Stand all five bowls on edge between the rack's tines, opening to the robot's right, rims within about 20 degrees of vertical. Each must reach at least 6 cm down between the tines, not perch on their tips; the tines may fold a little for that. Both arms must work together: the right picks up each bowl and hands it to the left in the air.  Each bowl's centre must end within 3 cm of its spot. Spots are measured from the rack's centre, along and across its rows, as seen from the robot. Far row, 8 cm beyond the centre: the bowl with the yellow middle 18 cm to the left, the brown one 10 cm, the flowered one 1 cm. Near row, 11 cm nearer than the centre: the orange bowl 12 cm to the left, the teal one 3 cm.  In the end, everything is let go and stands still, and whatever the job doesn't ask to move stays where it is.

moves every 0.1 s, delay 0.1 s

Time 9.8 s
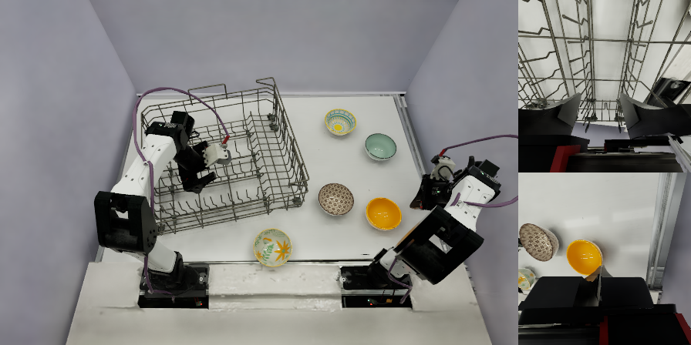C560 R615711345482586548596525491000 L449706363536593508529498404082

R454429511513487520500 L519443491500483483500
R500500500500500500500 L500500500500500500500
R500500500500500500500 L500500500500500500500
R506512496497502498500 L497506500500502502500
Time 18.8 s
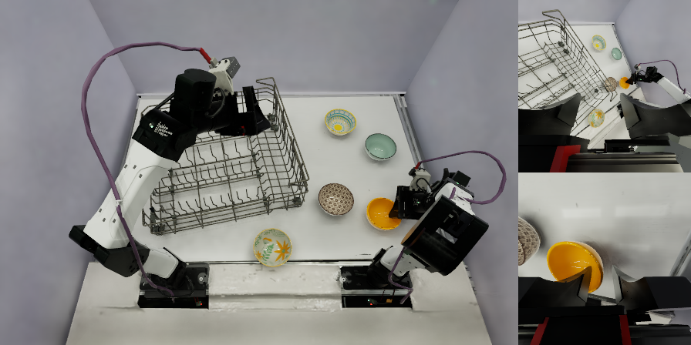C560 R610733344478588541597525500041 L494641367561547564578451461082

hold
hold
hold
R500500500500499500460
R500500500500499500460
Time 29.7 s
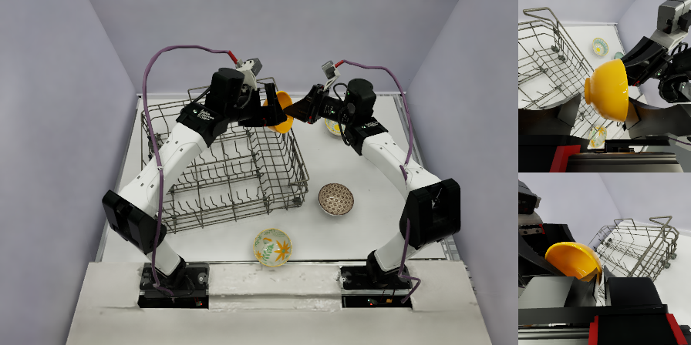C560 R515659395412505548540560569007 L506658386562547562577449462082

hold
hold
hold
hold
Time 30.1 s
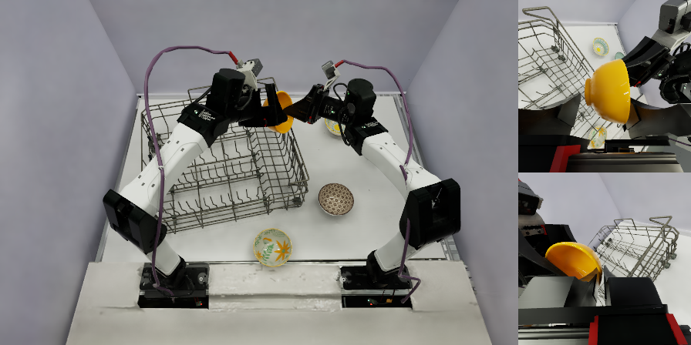C560 R515659395412505548541560569007 L506659386562547563577449462082

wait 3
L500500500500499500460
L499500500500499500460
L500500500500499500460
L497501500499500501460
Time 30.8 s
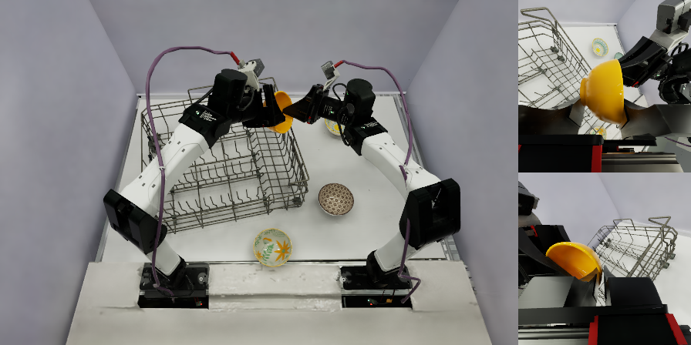C560 R515660395413505548542560569007 L507658386562547563577449462058

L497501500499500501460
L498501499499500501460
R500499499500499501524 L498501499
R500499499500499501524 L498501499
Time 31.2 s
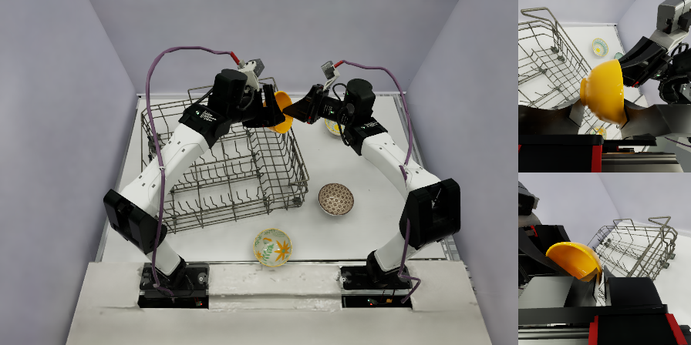C560 R515659395413505548541560569008 L507658386562547563577449462057

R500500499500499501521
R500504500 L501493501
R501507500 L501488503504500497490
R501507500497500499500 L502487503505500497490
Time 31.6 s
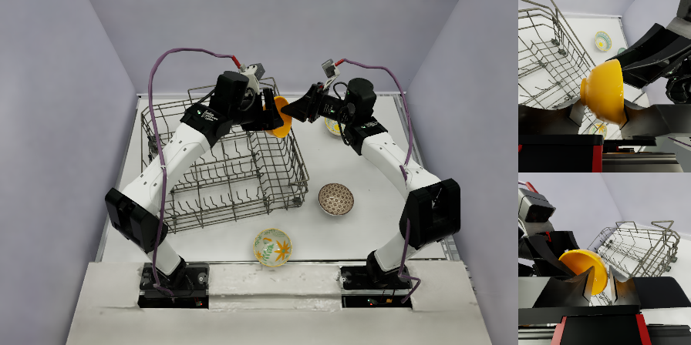C560 R514657394412502547539559571029 L506662385560552561579450465057

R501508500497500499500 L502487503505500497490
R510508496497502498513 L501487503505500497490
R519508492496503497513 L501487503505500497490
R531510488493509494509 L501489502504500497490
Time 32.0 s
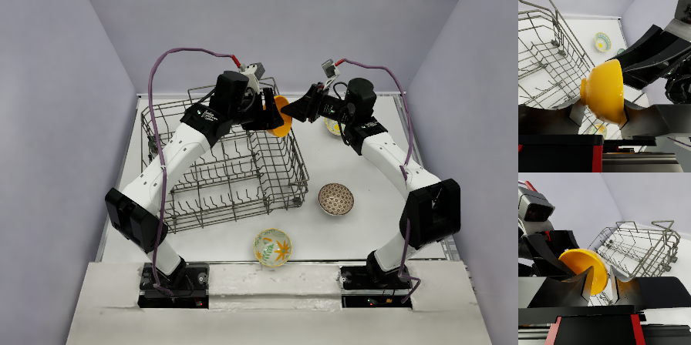C560 R515657394412503547539559570037 L507661386560551561579450464057

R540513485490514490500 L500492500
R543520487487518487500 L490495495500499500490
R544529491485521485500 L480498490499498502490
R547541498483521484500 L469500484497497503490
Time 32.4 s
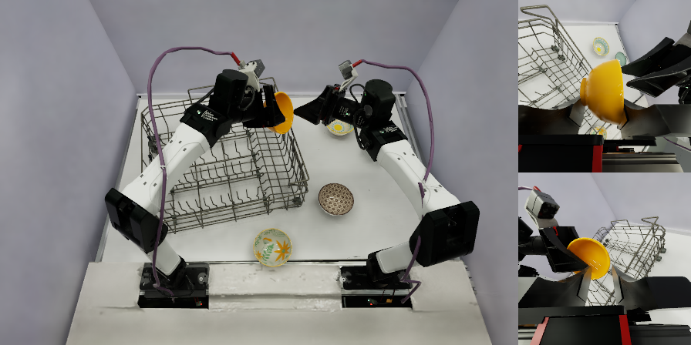C560 R525653389417508556549559564041 L507659387561547563578449463057

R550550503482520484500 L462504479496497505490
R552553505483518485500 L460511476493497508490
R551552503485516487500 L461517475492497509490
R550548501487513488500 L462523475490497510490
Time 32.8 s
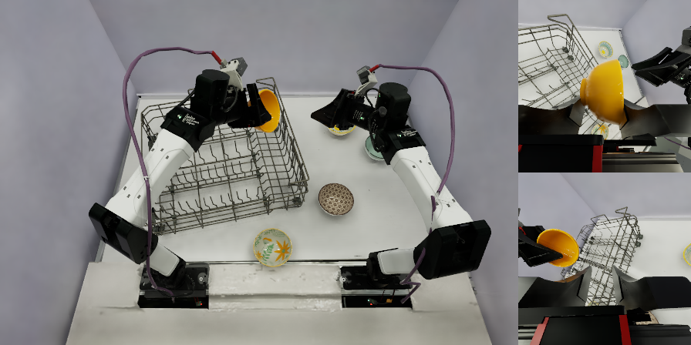C560 R536658389429521567564560549041 L498655384558546567580450466057

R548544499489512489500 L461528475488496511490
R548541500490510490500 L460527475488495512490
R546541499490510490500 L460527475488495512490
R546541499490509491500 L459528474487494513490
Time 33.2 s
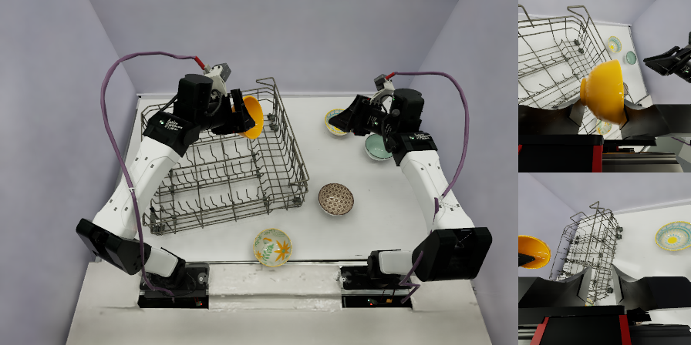C560 R553667390442533575575557533041 L485656379551552568584454473057

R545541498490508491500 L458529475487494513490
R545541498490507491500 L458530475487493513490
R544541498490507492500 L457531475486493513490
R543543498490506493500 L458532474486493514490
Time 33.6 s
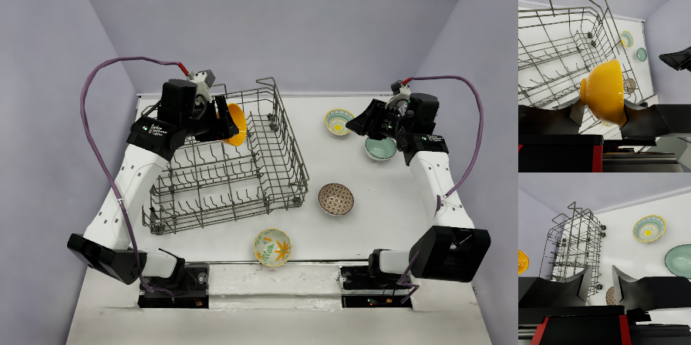C560 R567673391453540579582553522041 L474658374542559569589459481057

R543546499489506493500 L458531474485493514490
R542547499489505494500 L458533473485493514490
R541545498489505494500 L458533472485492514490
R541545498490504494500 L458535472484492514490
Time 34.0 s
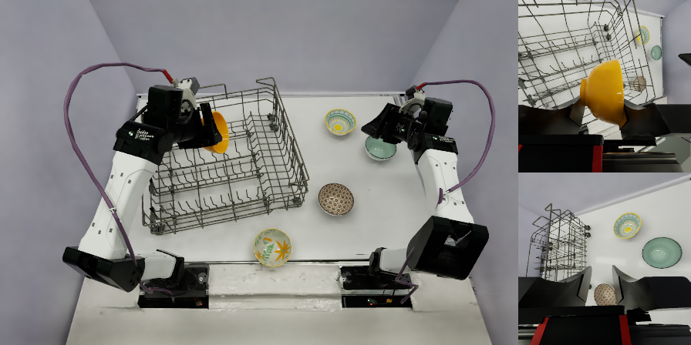C560 R581680393463546581587549511041 L463661369531566568593465491057

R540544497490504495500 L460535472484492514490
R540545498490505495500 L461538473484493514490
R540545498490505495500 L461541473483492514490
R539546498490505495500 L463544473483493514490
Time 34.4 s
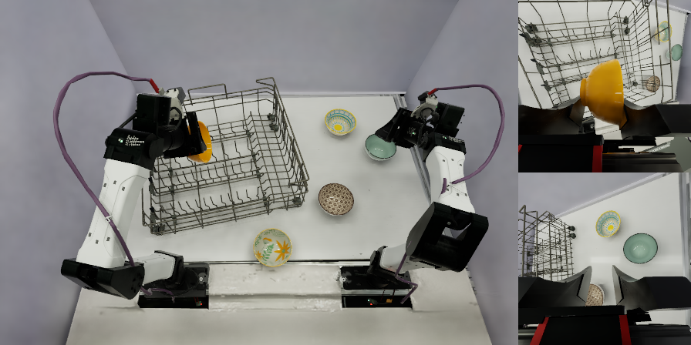C560 R594687394472552581589545503041 L452666365519573566597474501057

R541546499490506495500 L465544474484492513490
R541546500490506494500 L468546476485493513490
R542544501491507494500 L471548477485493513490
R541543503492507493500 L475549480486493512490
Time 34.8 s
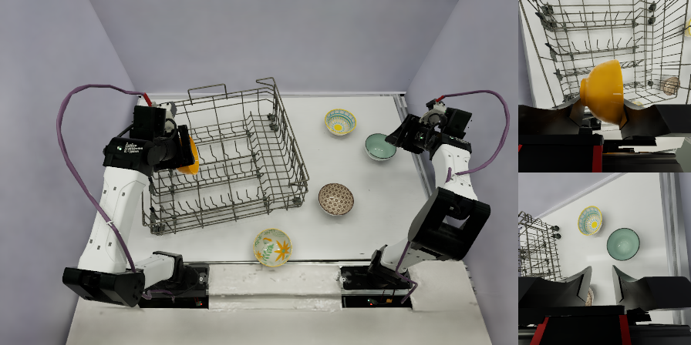C560 R606697394479559578590542493041 L443676360507579561598483511057

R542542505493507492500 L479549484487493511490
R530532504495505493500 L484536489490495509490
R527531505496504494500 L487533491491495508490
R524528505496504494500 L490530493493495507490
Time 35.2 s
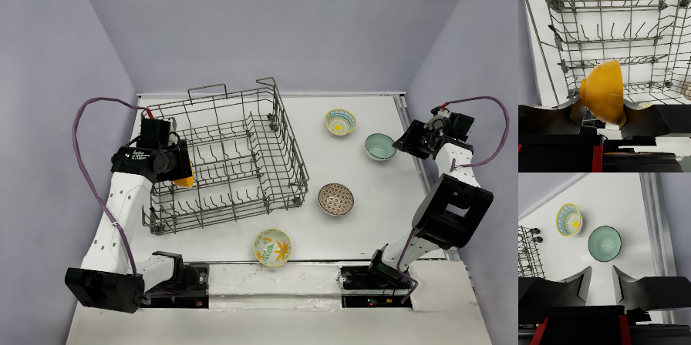C560 R615706395487564576591537485041 L438686357498584555598492517057

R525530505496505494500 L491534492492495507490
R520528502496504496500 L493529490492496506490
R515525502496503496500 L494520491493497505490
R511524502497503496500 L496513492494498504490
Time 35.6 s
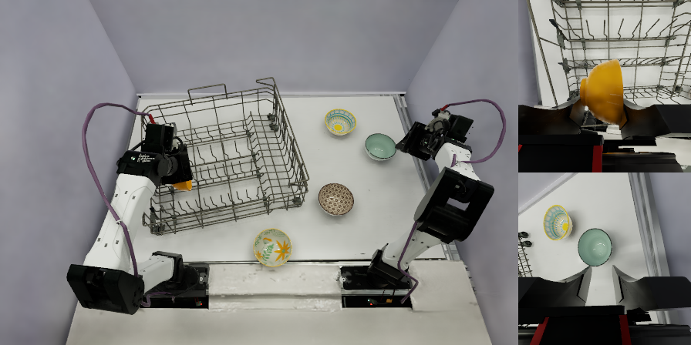C560 R620711397492565575592534481041 L436692357493584553598496520057

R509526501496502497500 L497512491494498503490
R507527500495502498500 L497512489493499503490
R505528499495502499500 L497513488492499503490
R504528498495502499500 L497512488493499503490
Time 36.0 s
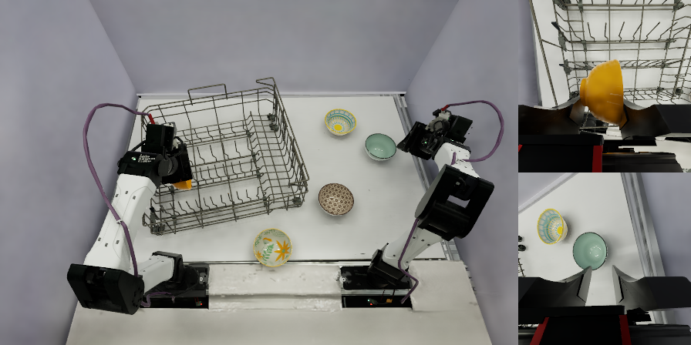C560 R623713399495565576592532479041 L436693358492584554598496521057

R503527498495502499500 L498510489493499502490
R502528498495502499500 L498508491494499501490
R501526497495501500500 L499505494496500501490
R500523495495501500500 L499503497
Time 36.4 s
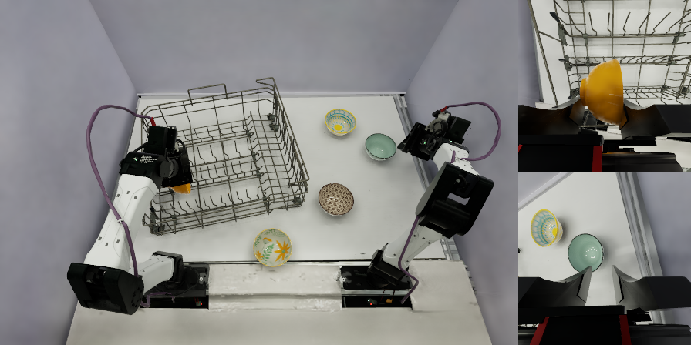C560 R625715400498565576593530477041 L435695355490586550598499522057

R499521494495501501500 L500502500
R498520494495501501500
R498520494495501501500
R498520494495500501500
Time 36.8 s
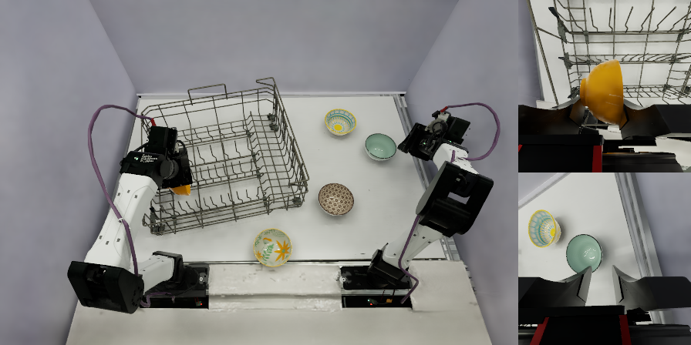C560 R625716400498565576593529477041 L435695355489587548598500522057

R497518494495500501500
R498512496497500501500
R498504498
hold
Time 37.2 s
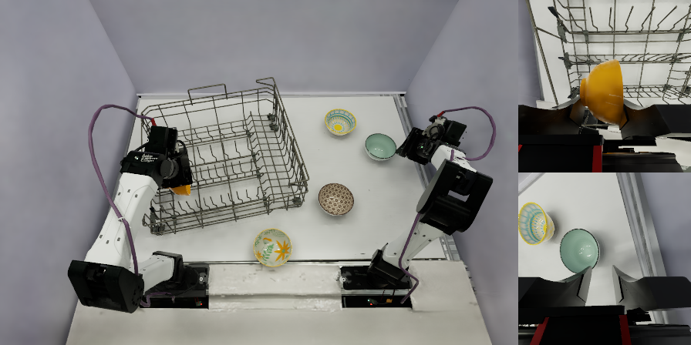C560 R625721399498569573592530474041 L435696355489587548598500522057

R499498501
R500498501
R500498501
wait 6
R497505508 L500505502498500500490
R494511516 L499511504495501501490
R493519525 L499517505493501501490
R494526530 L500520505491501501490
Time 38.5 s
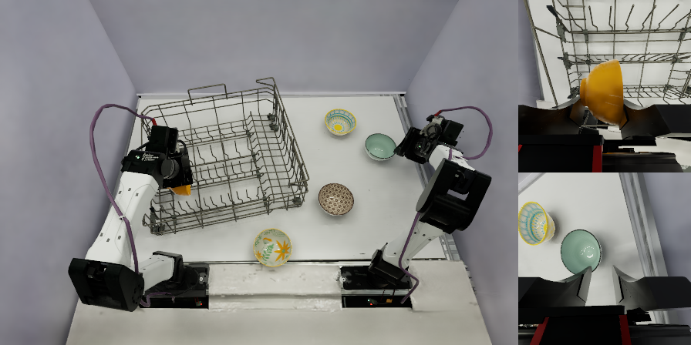C560 R623723401497569573593529476041 L435697355489588546598501521057

R499524533 L500519505491500501490
R504517536502503499500 L500519503492500501490
R507505530504503498500 L499514502494500501490
R507497521504503498500 L499513501494500500490
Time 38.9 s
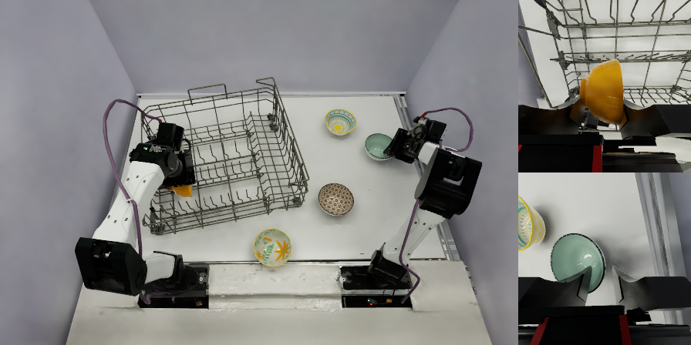C560 R620734407495571570593529477041 L435702356488592538598504521057

R507492512503503499500 L499515501493500501490
R506491510503503499500 L499519500491500501490
R506492509502502500500 L499520500490500501490
R505493508502502500500 L499514499493500501490
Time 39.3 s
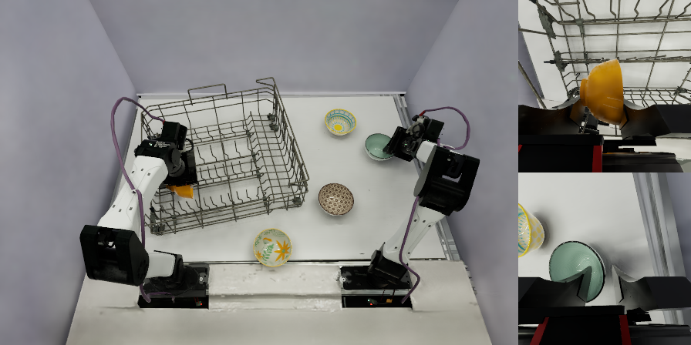C560 R620734410497570571593529476041 L436707357487594532598507520057

R504494507 L499512498494500500490
R502499502 L499511498494500500490
R501503499 L498512497493500500490
R500503499 L498511496494500500490
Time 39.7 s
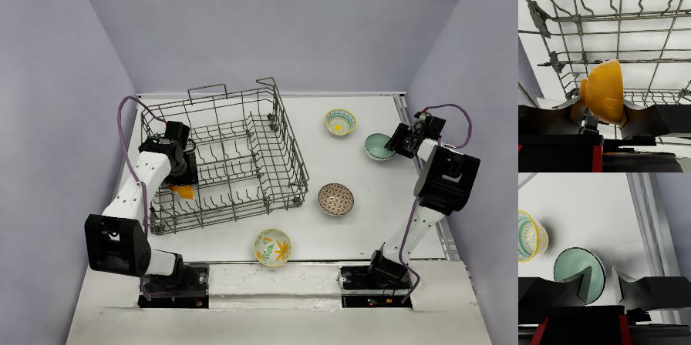C560 R621732412498569573593529475041 L436710358486595528598508520057

R500502499 L499510496494500500490
L500510496494500500490
L500513496493500500490
L499512497494500500504
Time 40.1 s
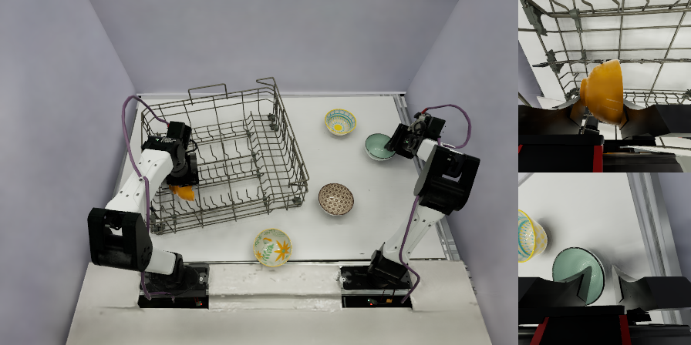C560 R621733412498569572592529475041 L435712357485596524598510520056

L499508497495500499500
L500505497497500499500
L500504497
L500503497
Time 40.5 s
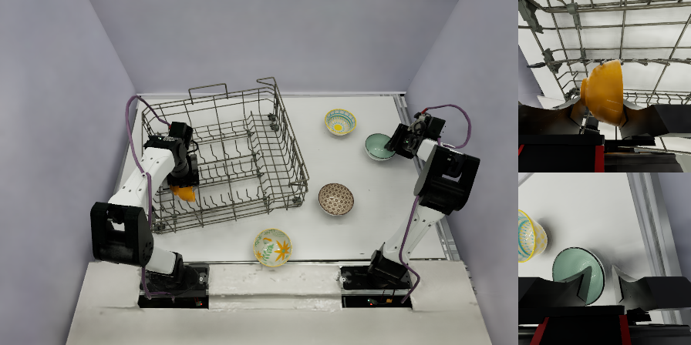C560 R621733412498569572592529475041 L435714357485597521597511519056

L500503497
L500503497
L501503497
L500502497
L500501497
L500501498
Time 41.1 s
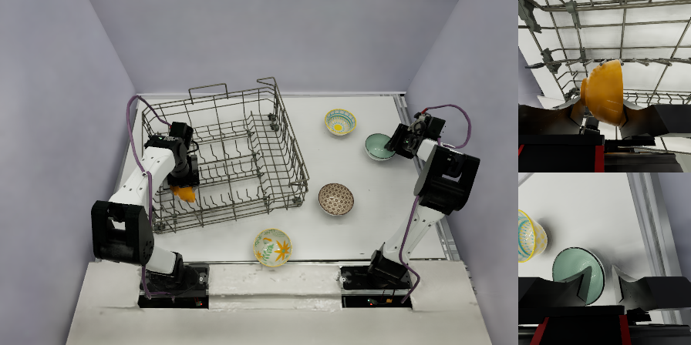C560 R621733412498569572592529475041 L435714357485597520598511519056

L500501498
L500501498
L500501498
L500501498
L500501498
L500501498
L500501498
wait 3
R500500500500500500460 L499500499500499501514
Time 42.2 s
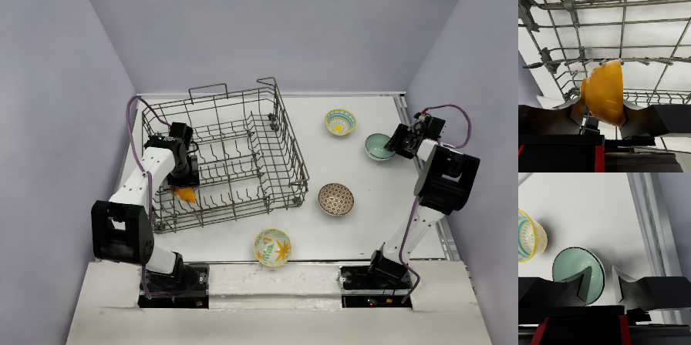C560 R621733412498569572592529475041 L436715357486597520598511519056

R500499500500500500460 L499500499500499500514
R500499500500500500472 L500500499500499500512
R501500499500500499493
R501500499500500499493
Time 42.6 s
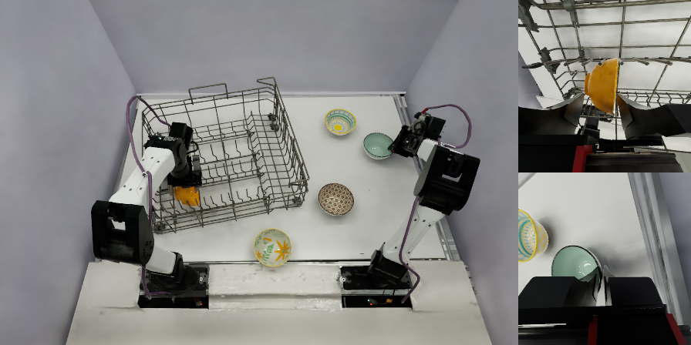C560 R621732412497569573592530475007 L436715357486597520598510519069

R501500499500500499493
hold
R500489500 L500492498
R499477499 L501484498
R496456499501499500493 L502469497
R493435499503498501493 L503455498502500500500
R481416501509495503493 L504441499504501498500
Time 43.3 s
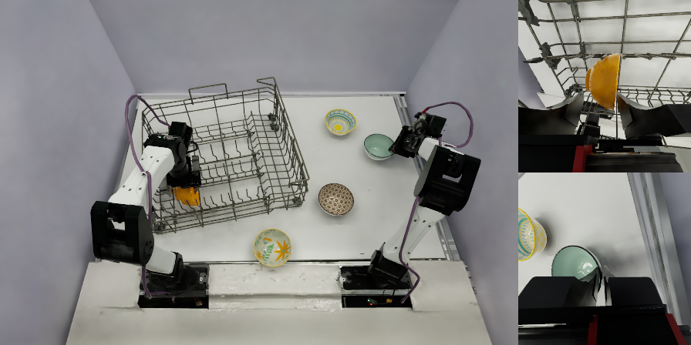C560 R621731410498572569592529473007 L436712356486597517598511519069

R482427505511495503493 L503454496503501498500
R470430502512492506493 L505450492503502498500
R454439499511490510493 L515450492505505494500
R441438496512488513493 L526442497509507491500
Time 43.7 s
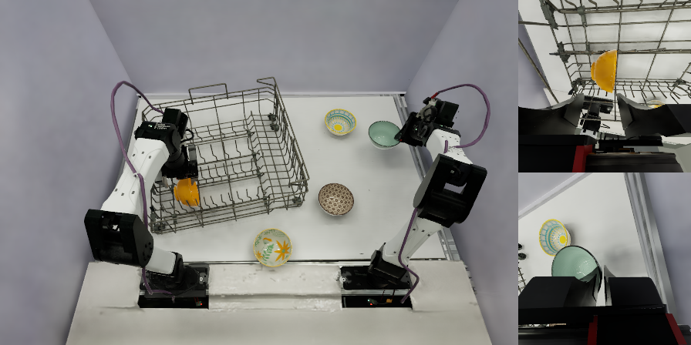C560 R618712410496567574593530478007 L436698356487597521598509519069

R450446499512490511493 L524455499509506491514
R449446499514489512493 L529459499510507489514
R450454497513490513493 L533461500511507488510
R450461495511490513493 L539457504513508486500
